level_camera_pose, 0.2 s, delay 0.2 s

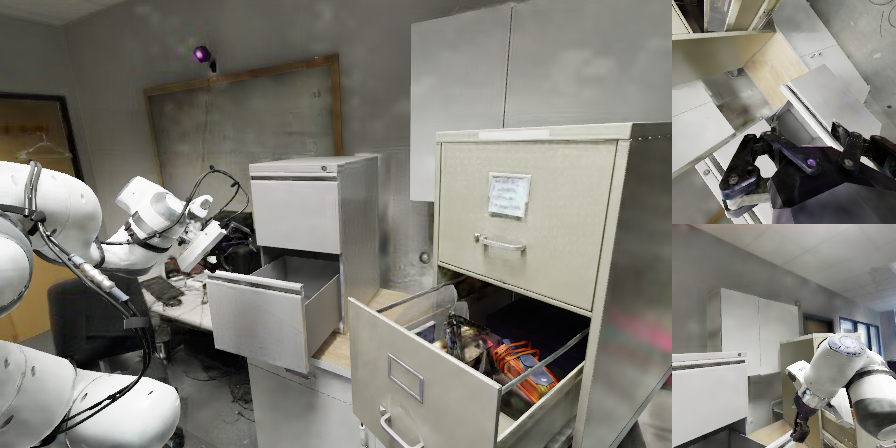R -268 321 895, 56 68 47, -75 66 -7, 88. Camera 768, -1 25 97, 100 4 0
R433580474556568547425566493088

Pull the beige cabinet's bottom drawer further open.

R450579463553576537417556504088
